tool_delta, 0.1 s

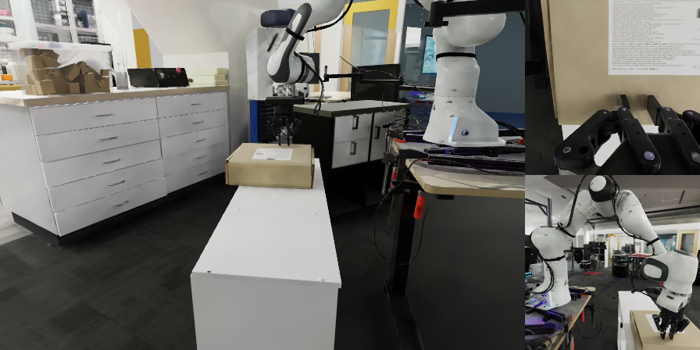R 86 276 1257, 1 99 -14, -99 4 16, 30. Camera 388, 0 31 95, 100 0 0

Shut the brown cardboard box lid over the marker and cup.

R495513511497501497501
